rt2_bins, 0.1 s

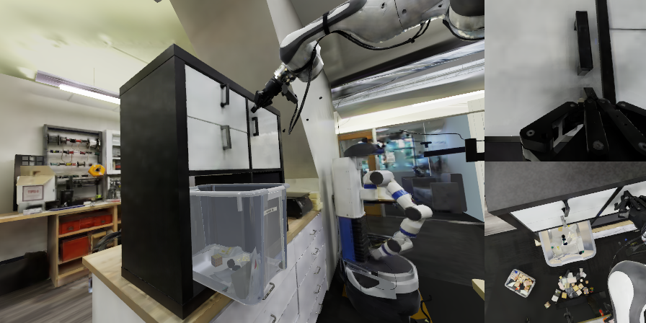R 775 -186 677, 84 -1 -55, 1 100 0, 0. Camera 382 513 379, 56 -82 7, -82 -57 -6

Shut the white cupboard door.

0 128 128 128 128 128 128 255
